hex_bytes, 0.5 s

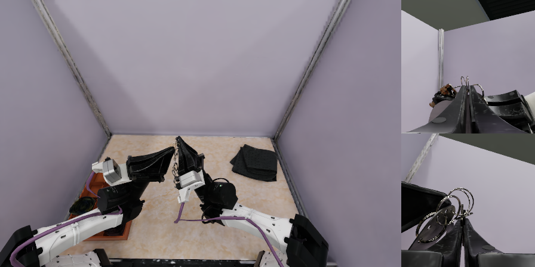R -57 374 337, -49 -75 44, 87 -44 22, 4. L -82 362 290, 50 -83 24, 43 -1 -90, 2. Camera 857, 1 71 70, 100 -2 0

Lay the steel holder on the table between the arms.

7E27EC7F78288187FEFFF7F18097FB7F88007FBFFF
